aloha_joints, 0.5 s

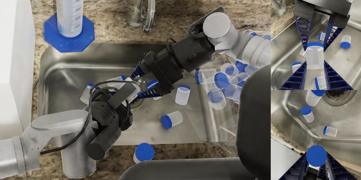R joints -73 -34 72 -56 -132 61 -42, 388 45 162, -17 71 -68, -61 -62 -50, 47. L joints -30 62 -61 -133 2 48 45, 359 73 162, 63 -48 -61, -70 -69 -17, 39. Camera 3 207 954, 43 -19 -88, -8 -98 17
[-0.529, 1.083, -1.069, -2.313, 0.038, 0.830, 0.780, 0.38, -1.270, -0.593, 1.262, -0.978, -2.297, 1.060, -0.735, 0.46]

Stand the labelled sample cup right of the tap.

[-0.530, 1.084, -1.069, -2.319, 0.040, 0.836, 0.780, 0.62, -1.268, -0.594, 1.263, -0.982, -2.297, 1.057, -0.735, 0.31]
